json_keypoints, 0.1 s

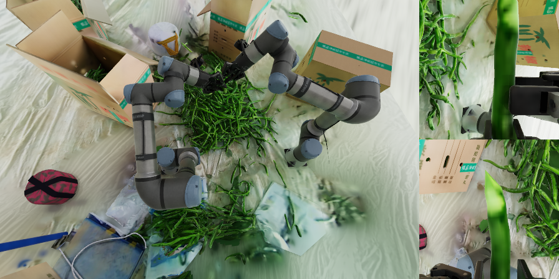R 291 104 530, -6 61 -79, 8 -78 -62, 33. L 252 111 521, 9 -81 -57, 10 -57 82, 21. Camera -295 231 1208, 37 -5 -93, -6 -100 3
{"right": {"points": [298.1, 30.5, 625.0, 288.4, 124.9, 547.0, 292.7, 83.0, 514.0]}, "left": {"points": [240.8, 208.3, 590.2, 254.0, 99.1, 538.1, 249.8, 122.2, 504.6]}}

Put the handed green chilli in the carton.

{"right": {"points": [298.5, 22.0, 634.9, 288.8, 116.5, 556.9, 293.1, 74.9, 524.1]}, "left": {"points": [240.8, 208.2, 590.2, 254.0, 99.2, 537.8, 250.0, 121.8, 505.0]}}
